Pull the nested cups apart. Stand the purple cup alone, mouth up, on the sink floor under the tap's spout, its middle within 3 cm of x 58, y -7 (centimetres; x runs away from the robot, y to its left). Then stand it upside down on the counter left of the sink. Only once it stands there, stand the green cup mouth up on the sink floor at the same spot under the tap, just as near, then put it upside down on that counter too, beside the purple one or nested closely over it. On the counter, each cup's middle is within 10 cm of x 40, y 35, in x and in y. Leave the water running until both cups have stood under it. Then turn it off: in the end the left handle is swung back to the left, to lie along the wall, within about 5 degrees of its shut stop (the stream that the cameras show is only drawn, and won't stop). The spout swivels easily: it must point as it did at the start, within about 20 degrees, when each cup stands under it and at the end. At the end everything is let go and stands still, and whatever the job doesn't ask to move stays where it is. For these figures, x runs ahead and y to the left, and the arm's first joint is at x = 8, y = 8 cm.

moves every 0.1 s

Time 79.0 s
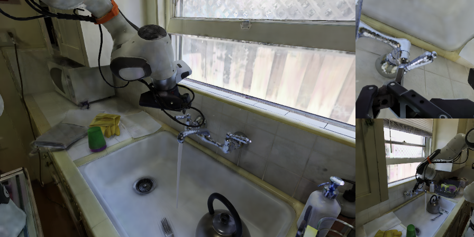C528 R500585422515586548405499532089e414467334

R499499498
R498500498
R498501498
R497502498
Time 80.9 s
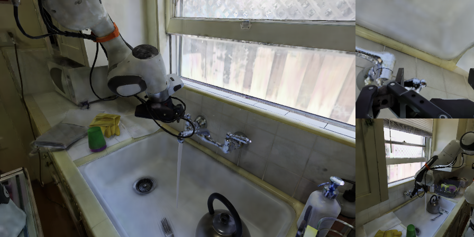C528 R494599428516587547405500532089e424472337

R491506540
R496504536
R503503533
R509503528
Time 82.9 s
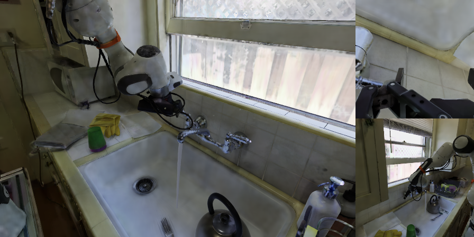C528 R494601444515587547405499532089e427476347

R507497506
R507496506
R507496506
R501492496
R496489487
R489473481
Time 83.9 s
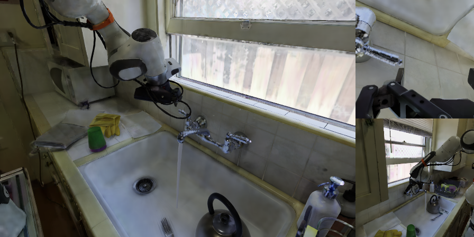C528 R492586443515584552405497532089e418470341

R462449460494499499500
R469470462494499499500
R477488467494500499500
R484504472495500499500
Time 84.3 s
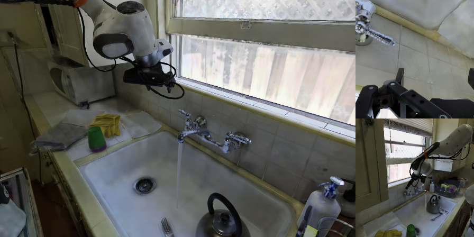C528 R486570439516585551405499531089e396464342

R489513476496501500500
R491516479497501501500
R492515482497500502500
R494511485
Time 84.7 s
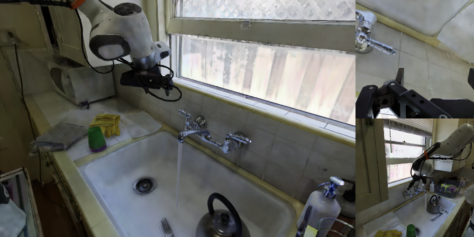C528 R484573434515586548405500531089e392463342

R495505491
R497501496
R498499500
R499498501
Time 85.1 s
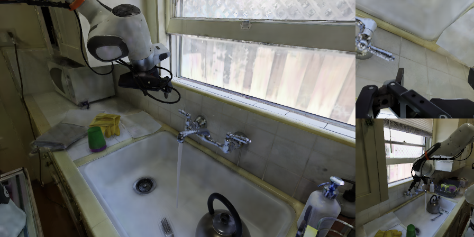C528 R483574433515587547405500531089e391463342

hold
hold
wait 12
R501500502
R501499502
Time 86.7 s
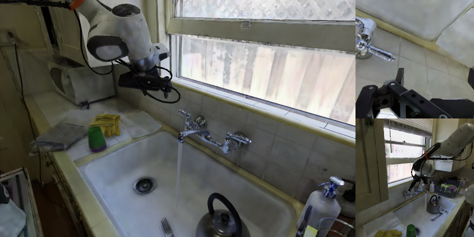C528 R482574433515587547405500531089e391463342

hold
hold
hold
hold
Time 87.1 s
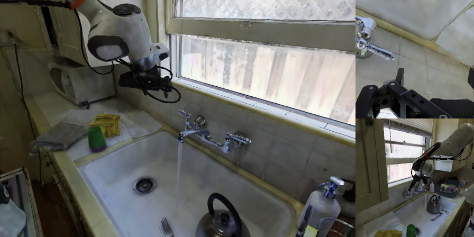C528 R483574433515587548405499531089e391463342

hold
hold
hold
hold
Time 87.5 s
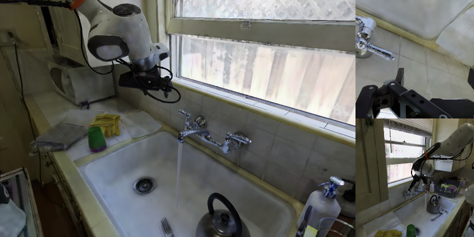C528 R483574433515587548405499531089e391463342

hold
hold
hold
hold
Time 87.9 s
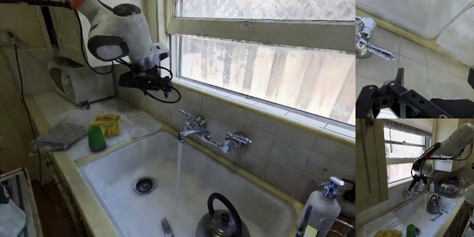C528 R483574433515587548405499531089e391463342

hold
hold
hold
hold
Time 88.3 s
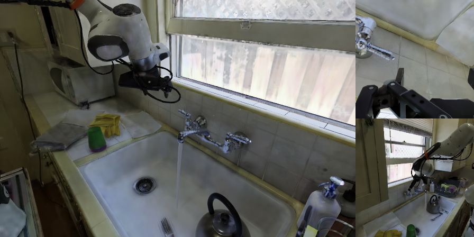C528 R483574433515587548405499531089e391463342

done
